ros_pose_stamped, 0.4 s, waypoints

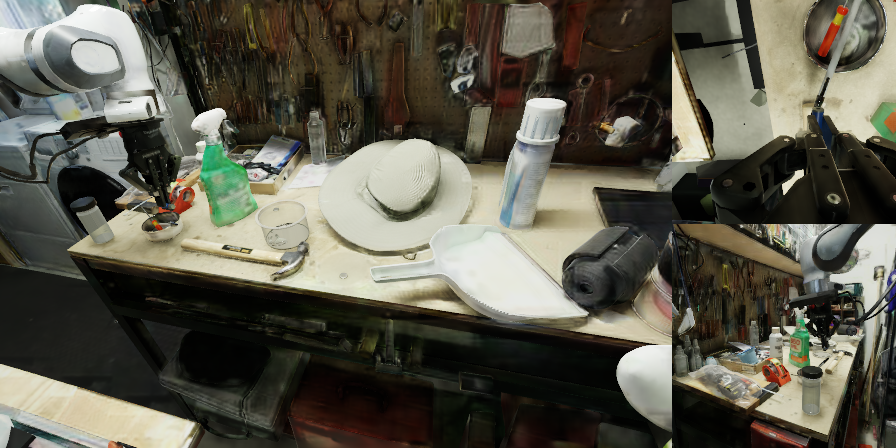R 446 -80 119, -17 -3 -99, 98 -14 -16, 9. Camera -21 -633 450, 77 27 -57, 28 -96 -8
pose: {position: {x: 0.4459, y: -0.0805, z: 0.1190}, orientation: {x: -0.750, y: -0.656, z: 0.073, w: 0.043}}
gripper: {position: 0.0091}

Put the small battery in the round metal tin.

pose: {position: {x: 0.4913, y: -0.0150, z: 0.1030}, orientation: {x: -0.845, y: -0.532, z: 0.028, w: 0.046}}
gripper: {position: 0.0000}
